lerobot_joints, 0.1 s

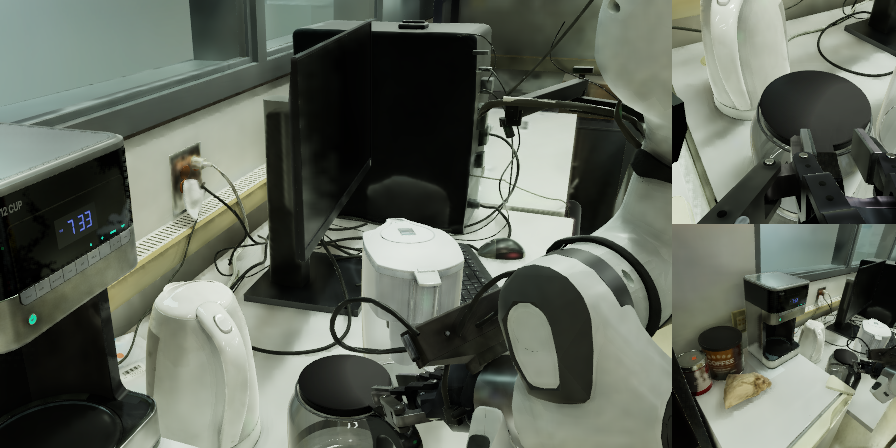R joints 37 21 -30 -153 -129 128 2, 461 -112 60, 66 -62 -43, -68 -74 1, 34. Camera 427 524 522, 15 -92 -38, -99 -16 0
{"j1.pos": 36.9, "j2.pos": 21.2, "j3.pos": -30.5, "j4.pos": -153.4, "j5.pos": -129.1, "j6.pos": 128.4, "j7.pos": 1.7, "grip.pos": 39}

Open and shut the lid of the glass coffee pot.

{"j1.pos": 36.7, "j2.pos": 23.7, "j3.pos": -29.6, "j4.pos": -152.4, "j5.pos": -129.5, "j6.pos": 128.1, "j7.pos": 4.2, "grip.pos": 0}
